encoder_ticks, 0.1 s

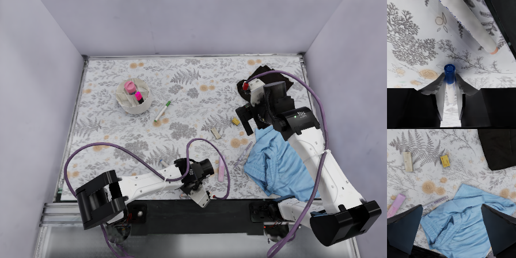R joints 16 80 76 -51 -2 -15, 319 -215 191, 54 18 -82, 49 -86 12, 93. L joints -67 99 59 -50 0 64, 135 67 13, 0 0 -100, -75 66 0, 15. Camera 4 9 896, 37 0 -93, -1 -100 -1
2232,2957,2909,1463,2026,1881,93,1285,3174,2718,1477,2052,2780,15

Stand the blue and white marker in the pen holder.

2232,2957,2909,1463,2026,1881,93,1291,3155,2717,1473,2057,2774,0
